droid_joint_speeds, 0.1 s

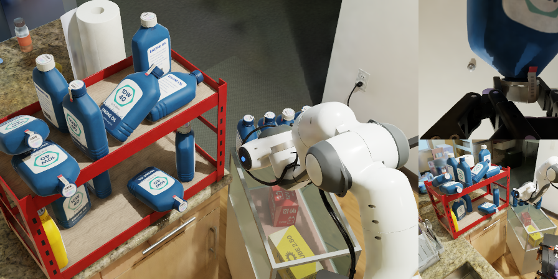R joints -49 37 0 -106 -93 113 140, 278 -651 91, -52 -81 -28, 84 -54 0, 42. Camera 198 617 1315, 24 -65 -72, -94 -35 0

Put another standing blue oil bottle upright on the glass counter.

[0.00, 0.06, 0.00, 0.03, -0.01, 0.02, 0.03, 0.98]
